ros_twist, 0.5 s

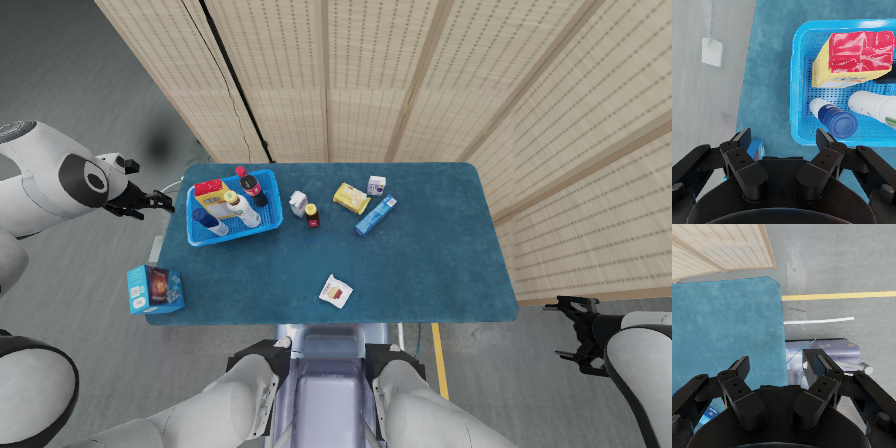R 203 -534 305, 0 0 -100, -100 1 0, 85. L 487 555 231, -3 2 -100, 30 -95 -2, 85. Camera 236 -18 841, 37 0 -93, 4 -100 1

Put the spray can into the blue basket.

right_twist: {linear: {x: 0.000, y: 0.000, z: 0.000}, angular: {x: 0.00, y: 0.00, z: 0.00}}
right_gripper: {position: 0.085}
left_twist: {linear: {x: 0.001, y: -0.002, z: 0.000}, angular: {x: -0.01, y: 0.01, z: 0.00}}
left_gripper: {position: 0.085}
